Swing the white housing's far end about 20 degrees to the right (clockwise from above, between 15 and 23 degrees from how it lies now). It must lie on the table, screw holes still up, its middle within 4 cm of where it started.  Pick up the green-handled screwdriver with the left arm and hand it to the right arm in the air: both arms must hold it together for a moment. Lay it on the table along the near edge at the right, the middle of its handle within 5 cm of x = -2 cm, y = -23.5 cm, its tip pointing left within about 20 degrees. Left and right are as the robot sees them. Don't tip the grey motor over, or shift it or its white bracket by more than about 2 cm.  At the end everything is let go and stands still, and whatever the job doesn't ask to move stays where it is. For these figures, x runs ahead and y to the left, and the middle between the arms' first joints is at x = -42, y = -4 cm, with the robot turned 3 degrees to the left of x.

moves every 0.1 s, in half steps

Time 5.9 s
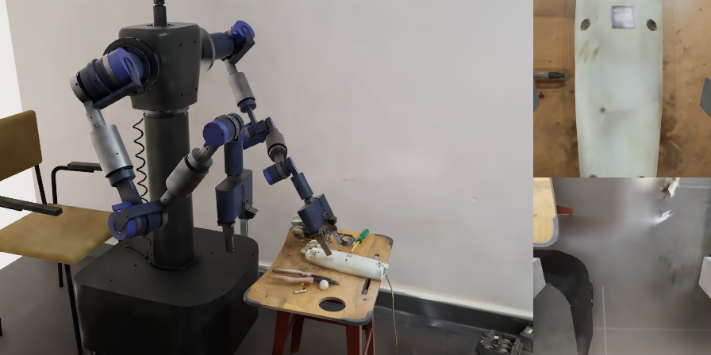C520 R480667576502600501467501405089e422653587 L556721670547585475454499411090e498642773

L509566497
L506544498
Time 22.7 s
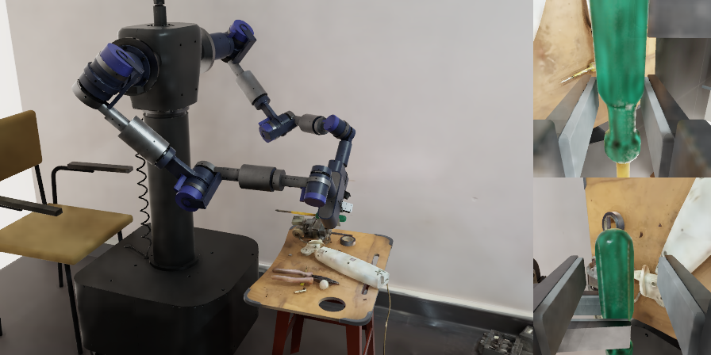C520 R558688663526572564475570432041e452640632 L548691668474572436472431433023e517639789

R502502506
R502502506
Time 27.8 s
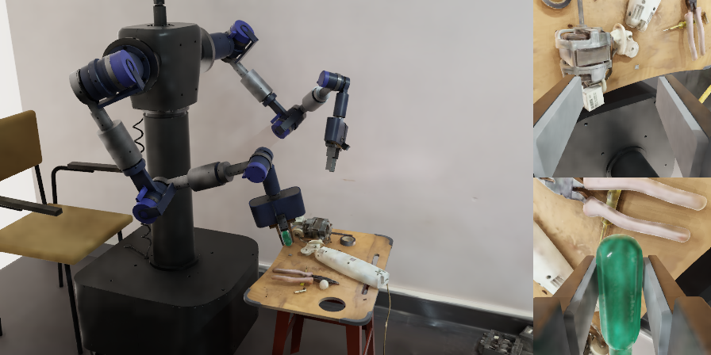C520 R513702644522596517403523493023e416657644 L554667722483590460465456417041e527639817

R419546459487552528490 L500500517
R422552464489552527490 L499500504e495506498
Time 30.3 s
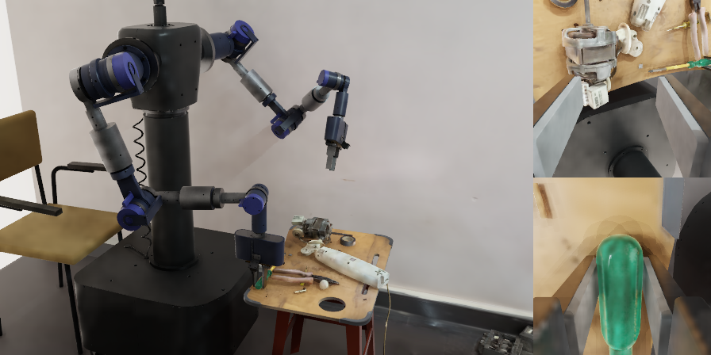C520 R493735635500600501407500538023e406662636 L555667724484590460465457417041e526640817

R500500500500500500517
R500500500500500500508
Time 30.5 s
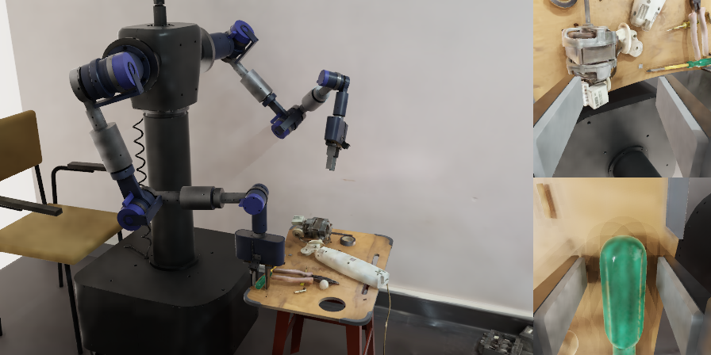C520 R494735635501600501407501538040e406662636 L555667724484590460465457417041e526640817

R500500500
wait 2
R500478500
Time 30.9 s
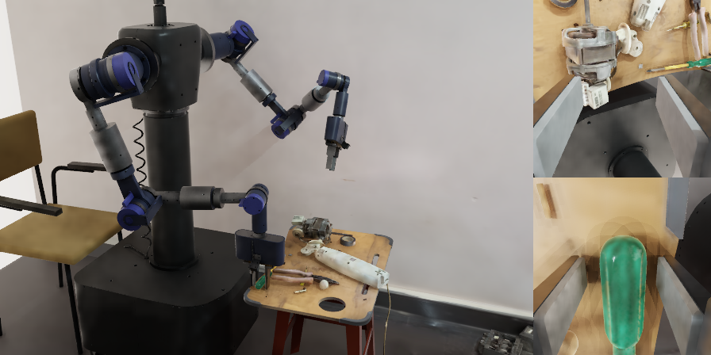C520 R493734635501600501408500538040e406662636 L555667724484590460465457417041e526640817

R499458498
R498428494
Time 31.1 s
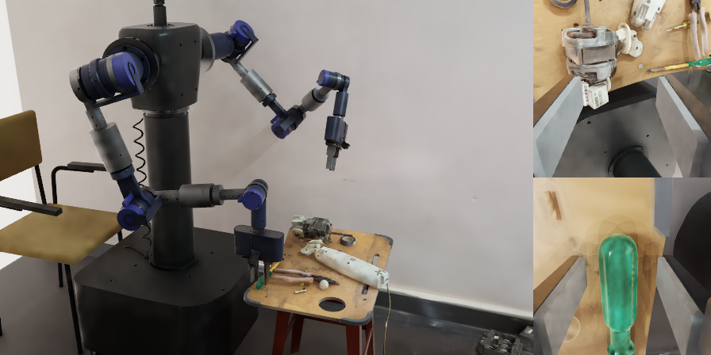C520 R492729634500600501408500538040e407662636 L555667724484590460465457417041e526640817

R496406489
R493400481
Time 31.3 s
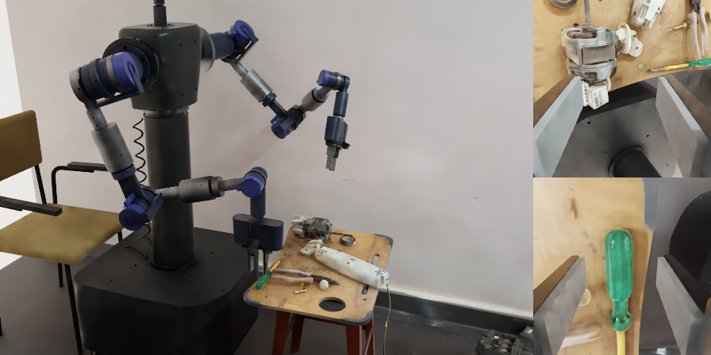C520 R492718633500600501408500538040e408661635 L555667724484590460465457417041e526640817

R491402474e522500473
R491420469e520500467
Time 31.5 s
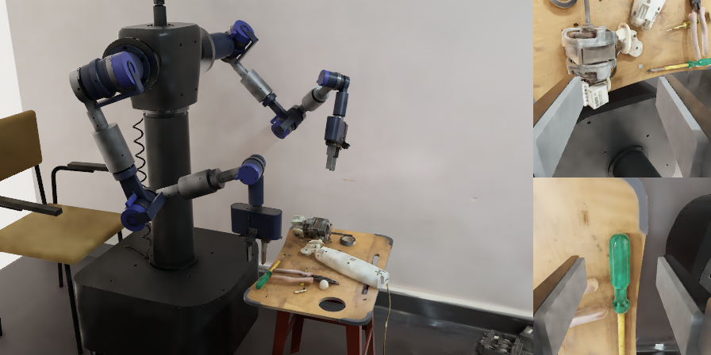C520 R491708630500600501408500538040e410661633 L555667724484590460465457417041e526640817

R491436467
R491458475
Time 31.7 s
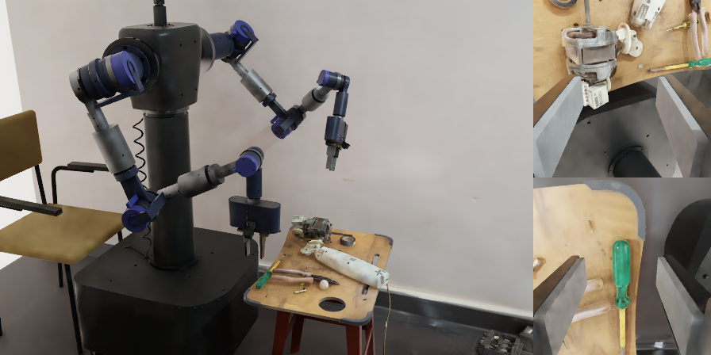C520 R490703627500600501408500538040e412661631 L555667724484590460465457417041e526640817

R494474483
R497488491
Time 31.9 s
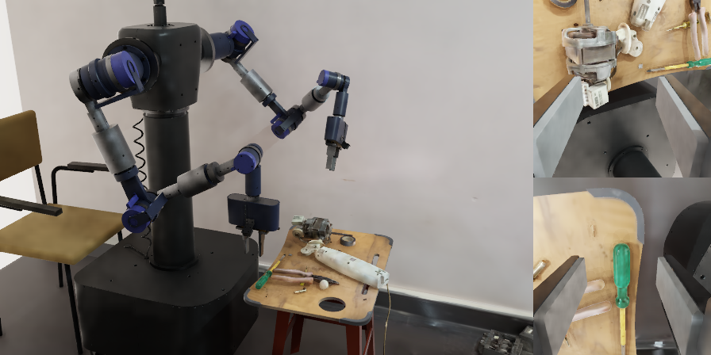C520 R489701625500600501408500538040e412661630 L555667724484590460465457417041e526640817

R501496496
hold
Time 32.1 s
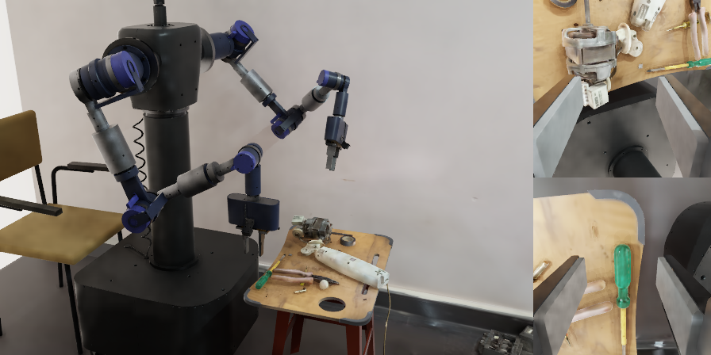C520 R489700625500600501408500538040e412661629 L555667724484590460465457417041e526640817

hold
hold
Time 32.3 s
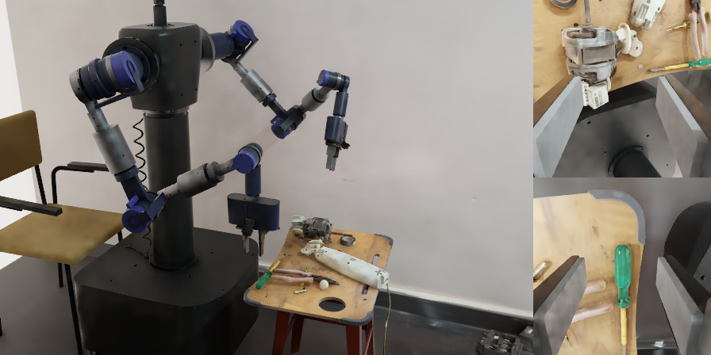C520 R489700625500600501408500538040e412661629 L555667724484590460465457417041e526640817

hold
hold
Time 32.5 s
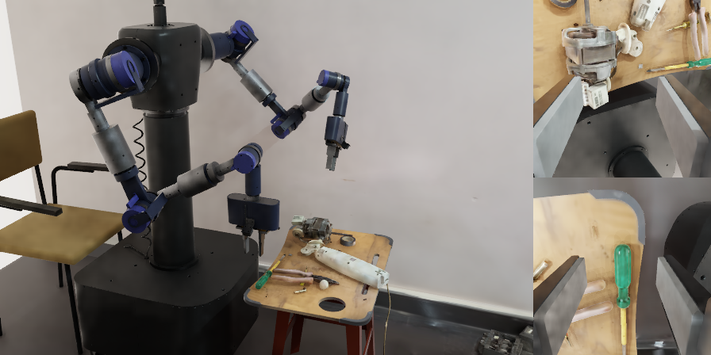C520 R489700625500600501408500538040e412661629 L555667724484590460465457417041e526640817

hold
hold
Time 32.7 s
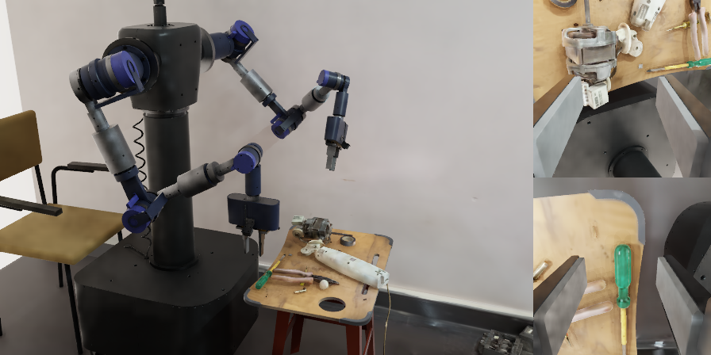C520 R489700625500600501408500538040e412661629 L555667724484590460465457417041e526640817

hold
hold
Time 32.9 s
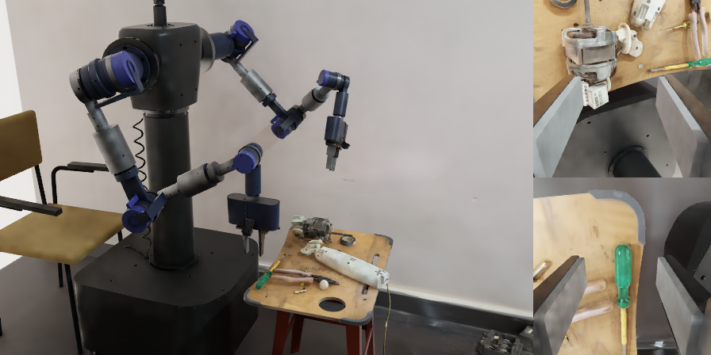C520 R489700625501600501408500538040e412661629 L555667724484590460465457417041e526640817

hold
hold
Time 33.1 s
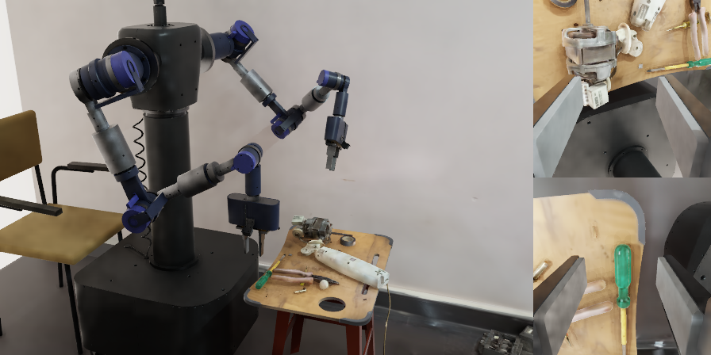C520 R489700625500600501408500538040e412661629 L555667724484590460465457417041e526640817

done
